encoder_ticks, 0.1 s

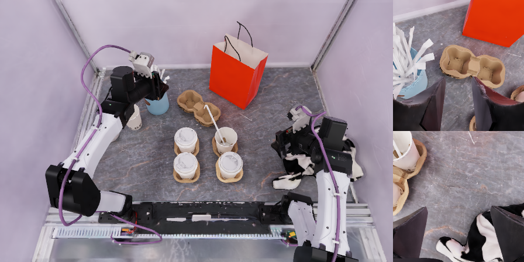R joints -15 43 48 -49 -36 -30, 220 -274 202, 71 41 -57, 51 -86 1, 85. L joints -13 78 67 -9 17 -5, 404 158 277, 81 -49 -32, -45 -87 18, 33. Camera -172 4 953, 49 3 -87, 1 -100 -3
1873,2537,2593,1492,1642,1707,85,1899,2938,2814,1944,2240,1994,33

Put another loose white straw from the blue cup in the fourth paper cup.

1873,2537,2593,1492,1642,1707,86,1921,2914,2799,1952,2096,2029,34
